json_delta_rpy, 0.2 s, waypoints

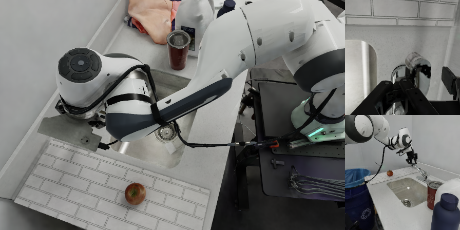R 827 164 130, 36 -10 -93, 92 -16 37, 48. Camera 530 432 747, 3 -45 -89, -100 -7 0

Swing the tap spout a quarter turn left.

{"arm": {"position": {"x": 0.2, "y": -0.1, "z": 13.5}, "rotation": {"roll": 0.0, "pitch": -0.1, "yaw": -0.1}}}
